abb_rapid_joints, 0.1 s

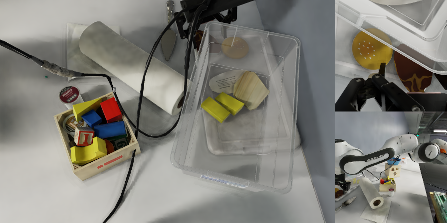R joints 13 63 15 -46 -28 116 -70, 799 249 34, 21 -13 -97, -96 -19 -19, 73. Camera 659 -220 570, 4 46 -89, 100 -8 0
MoveAbsJ [13.2,62.6,15.4,-46.1,-27.8,116.1,-69.8], vmax, fine, tool0;
g_MoveTo 73.5;

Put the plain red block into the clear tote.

MoveAbsJ [13.4,61.0,15.6,-46.5,-27.6,114.6,-69.8], vmax, fine, tool0;
g_MoveTo 72.7;
